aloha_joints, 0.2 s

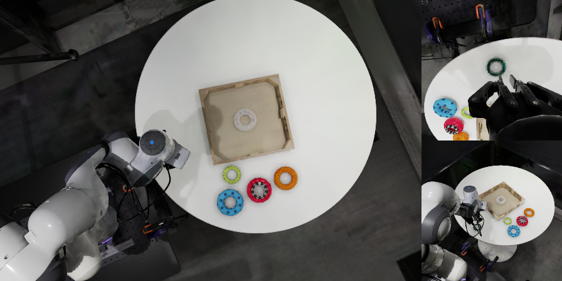R joints 15 -8 7 -158 -3 150 33, 360 139 51, 0 -2 -100, 14 99 -2, 28. Camera 475 32 1387, 3 6 -100, 91 -40 0
[0.261, -0.137, 0.123, -2.760, -0.046, 2.610, 0.581, 0.32]

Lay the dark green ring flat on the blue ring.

[0.279, -0.188, 0.121, -2.810, 0.005, 2.613, 0.569, 0.33]
